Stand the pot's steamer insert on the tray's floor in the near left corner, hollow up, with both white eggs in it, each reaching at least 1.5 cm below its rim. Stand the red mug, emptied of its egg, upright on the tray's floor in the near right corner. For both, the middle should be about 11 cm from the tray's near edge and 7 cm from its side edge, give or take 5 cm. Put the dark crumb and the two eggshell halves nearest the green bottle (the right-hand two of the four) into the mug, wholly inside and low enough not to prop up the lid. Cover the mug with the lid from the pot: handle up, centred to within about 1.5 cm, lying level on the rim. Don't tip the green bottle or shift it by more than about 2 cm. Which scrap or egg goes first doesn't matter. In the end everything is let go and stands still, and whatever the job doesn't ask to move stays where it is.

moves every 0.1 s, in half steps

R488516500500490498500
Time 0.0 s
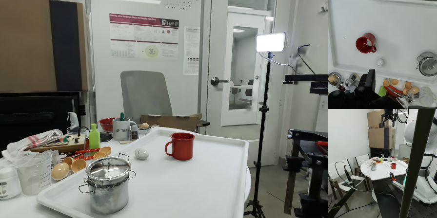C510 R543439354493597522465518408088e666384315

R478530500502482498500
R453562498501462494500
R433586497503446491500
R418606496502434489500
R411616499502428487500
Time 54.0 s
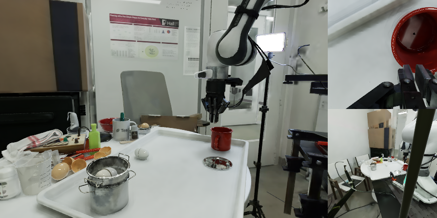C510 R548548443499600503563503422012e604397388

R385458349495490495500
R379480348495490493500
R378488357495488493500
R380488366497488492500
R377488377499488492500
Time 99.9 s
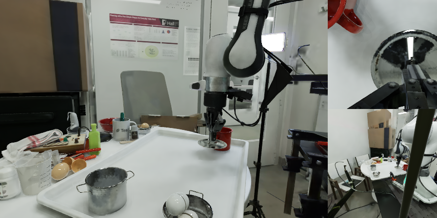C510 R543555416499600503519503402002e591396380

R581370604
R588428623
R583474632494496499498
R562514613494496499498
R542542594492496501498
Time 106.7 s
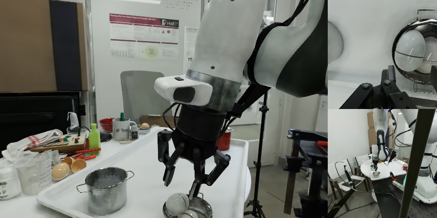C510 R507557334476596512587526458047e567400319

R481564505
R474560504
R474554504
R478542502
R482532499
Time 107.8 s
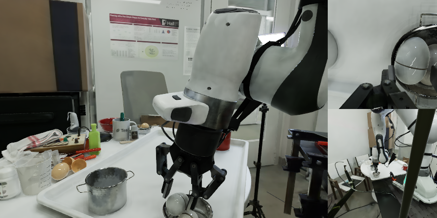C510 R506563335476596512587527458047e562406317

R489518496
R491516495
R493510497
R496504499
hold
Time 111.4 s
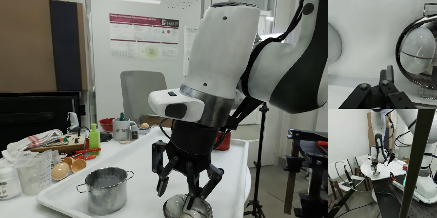C510 R504562333476596512585527456050e563405317

R516476511
R516480511
R516480509
R514482508
R509484505
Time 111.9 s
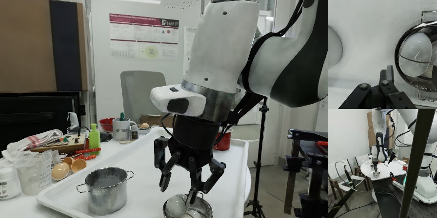C510 R505560335477596513586526456050e565402318

R506490499
R502496498
R499502496
R500506498
R498506500
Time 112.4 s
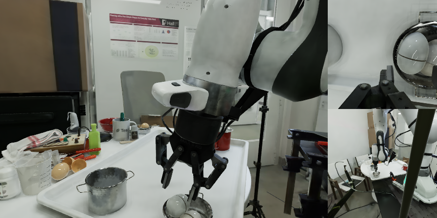C510 R506558335477597512587526457050e566401320

R498506502
R496506503
R496506503
R496506503
R496506503
R496506501
R496504501
R494504501
R494502499
R494500499
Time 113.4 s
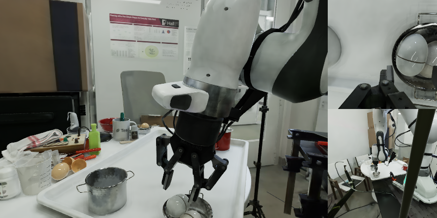C510 R506559335478597512587525457050e566401320

R496500499
hold
hold
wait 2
R499512504500510502500
R499522508500520502500
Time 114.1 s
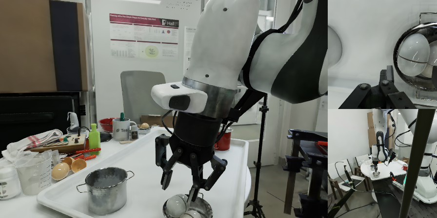C510 R506559335478597513586526456050e565402319

R500532512501528504500
R498538513501530504500
R497534509501522504500
R495530505500514502500
R494518503502508502500
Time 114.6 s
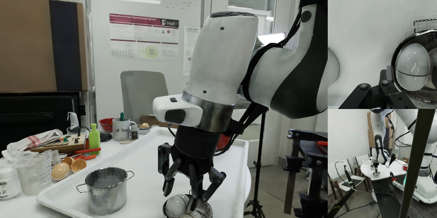C510 R506565337479596515580526446050e562407316

R496508503
hold
R502502498
hold
hold
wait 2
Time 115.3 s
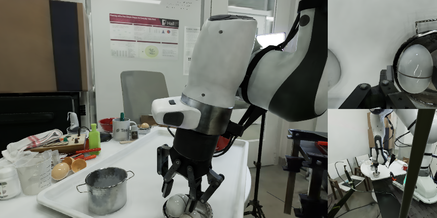C510 R506566338478596516579527445050e562408315

hold
hold
R504502499
R504502499
R504502499
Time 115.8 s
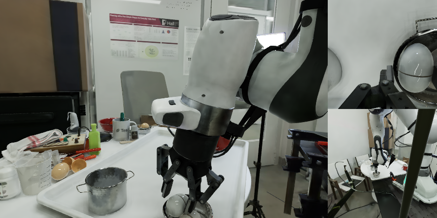C510 R506566337478596517578528444050e562408314

R504502499
R504504499
R502506502
R502506502498500500507
R502508502498500500507
R504510501500500498511
R504510499500500498506
R504510499500500498510
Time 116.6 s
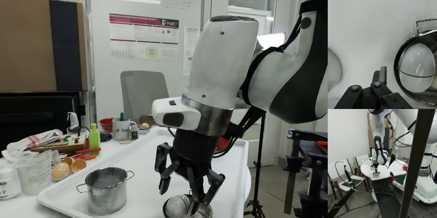C510 R505566338477596516578528444065e561408314

R504510499500500498506
R504510499500500498510
R502508500500500498506
R502508500
R500506498
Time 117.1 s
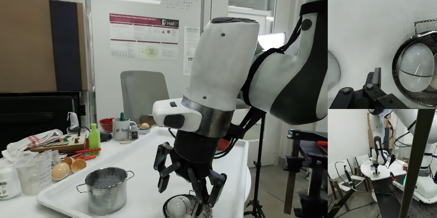C510 R506566338478596516578528444076e562408314

R500504500
R500504500
R500504500
R500504500
R500504500
R500504500
R502492498
R505478495
R505458495
R505438495
R506422497
R506410499
R508422501
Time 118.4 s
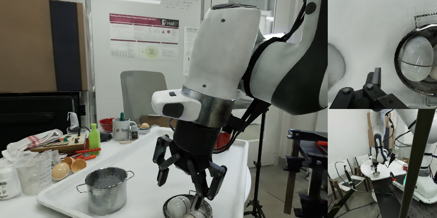C510 R505561336477596516577528443076e564404315

R511440502
R511456504
R511468506502494498500
R510472509502494498500
R507472507502494498500
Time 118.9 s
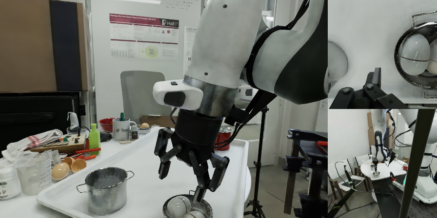C510 R506558336478596516577527442076e567400316

R503472508502494498500
R503476504
R500484502
R502494500
hold
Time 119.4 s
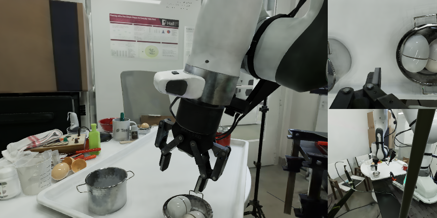C510 R507554337478596516579527444076e570397318

R498506502
R496508503
R496506503
R496506503
R496506503
R496506501
R496506499
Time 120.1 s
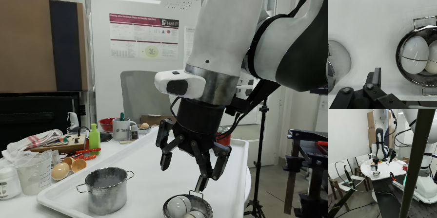C510 R507554337478596516578527444076e570397318

R496506499
R495506497
R493504497
R493504497
R493502497
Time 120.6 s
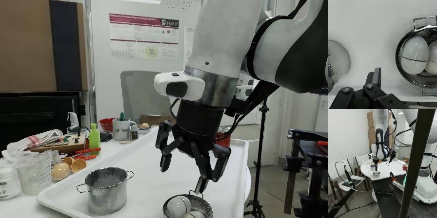C510 R507554337479596516579527444076e569397318

R496502499
hold
hold
hold
hold
R502482498497500496512
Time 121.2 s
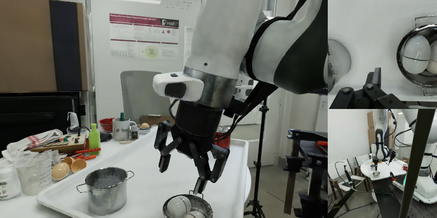C510 R506555337478596516579527444077e570397320

R502464500495500493512
R504432499489500484509
R503426506491500485500
R502392510486500480500
R508376511486498478500
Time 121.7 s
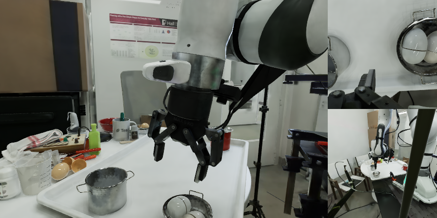C510 R505548336486599509580517442088e575391333

R515368504483498472500
R518384501486498476500
R522408498488498480500
R525446492493498485500
R525474490496498489500
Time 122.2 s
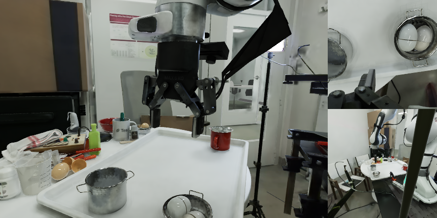C510 R505531338496600502581504442088e587382341

R523490490497498492500
R521494490497500492500
R519494493497500494500
R519494493499500494500
R515494493
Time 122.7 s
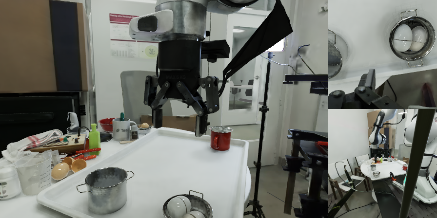C510 R506531337498600501581502442088e588382341

R511492496
R508492497
R506494499
R504498499
R504500497
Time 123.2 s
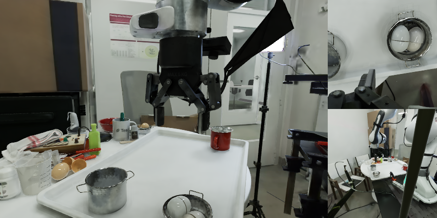C510 R507529337499600501581501442088e589381341

R504502497
hold
hold
hold
R496500503
R496500503
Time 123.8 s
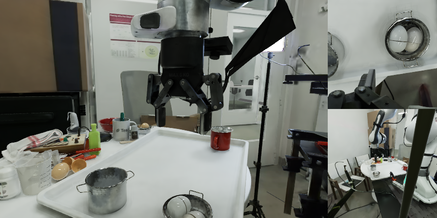C510 R508530336500600501582501442088e589381340

R496500503
hold
hold
hold
hold
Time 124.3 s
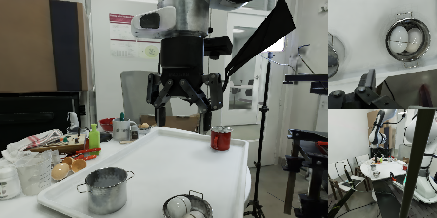C510 R508530337500600501582501442088e589381340

hold
hold
hold
hold
hold
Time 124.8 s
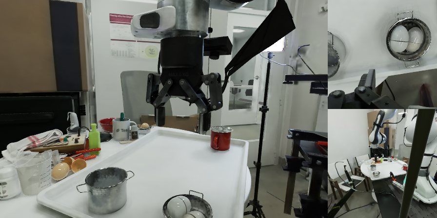C510 R507529337499600501582501442088e589381340

hold
hold
hold
hold
hold
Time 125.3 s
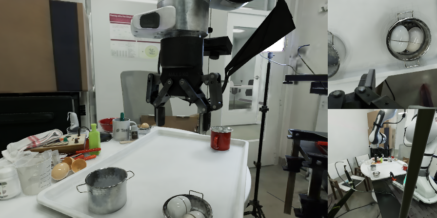C510 R507529337499600501582501442088e589381340

done
